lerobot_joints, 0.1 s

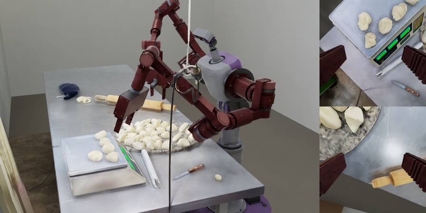R joints 80 73 -37 -110 140 67 33, 299 -217 161, 1 -2 -100, 50 -87 2, 80. L joints -28 67 -45 -58 -72 110 14, 664 390 267, 26 -26 -93, -71 -71 0, 80. Camera 978 1677 827, -32 -88 -34, -94 34 0
{"right_j1.pos": 80.1, "right_j2.pos": 73.4, "right_j3.pos": -37.3, "right_j4.pos": -109.6, "right_j5.pos": 139.8, "right_j6.pos": 67.3, "right_j7.pos": 33.1, "right_grip.pos": 86, "left_j1.pos": -27.6, "left_j2.pos": 67.0, "left_j3.pos": -45.2, "left_j4.pos": -58.3, "left_j5.pos": -71.6, "left_j6.pos": 110.1, "left_j7.pos": 13.8, "left_grip.pos": 87}

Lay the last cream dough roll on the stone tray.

{"right_j1.pos": 82.7, "right_j2.pos": 70.3, "right_j3.pos": -39.6, "right_j4.pos": -110.4, "right_j5.pos": 141.5, "right_j6.pos": 67.5, "right_j7.pos": 31.5, "right_grip.pos": 87, "left_j1.pos": -27.9, "left_j2.pos": 67.3, "left_j3.pos": -45.0, "left_j4.pos": -57.6, "left_j5.pos": -71.5, "left_j6.pos": 109.9, "left_j7.pos": 13.7, "left_grip.pos": 87}
